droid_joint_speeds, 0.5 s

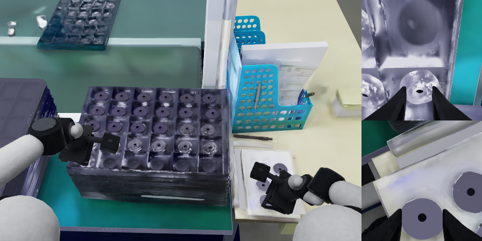R joints -28 58 -56 -91 18 20 -33, 410 -232 54, 17 37 -91, 91 -41 0, 39. L joints -28 59 -40 -108 -25 26 -69, 460 272 160, 9 -3 -100, -100 4 -9, 26. Camera -46 -13 949, 63 3 -77, 4 -100 -1

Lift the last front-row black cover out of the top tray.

[-0.01, -0.01, -0.01, -0.01, -0.01, 0.03, 0.01, 0.45, 0.00, 0.00, 0.00, -0.01, -0.01, 0.02, 0.01, 0.89]
